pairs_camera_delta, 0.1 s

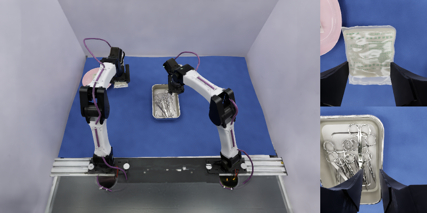R 85 -84 1036, -3 11 99, 100 -2 3, 33. L -238 -149 1062, -6 5 100, 99 -7 7, 73. Camera 952, 2 -49 -87

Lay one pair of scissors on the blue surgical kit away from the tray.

R: position x=+0 y=+1 z=+0 rotation rx=-0.3 ry=+0.0 rz=-0.1 grip=-1 | L: position x=-30 y=-21 z=+0 rotation rx=+2.1 ry=+0.9 rz=+0.9 grip=-41
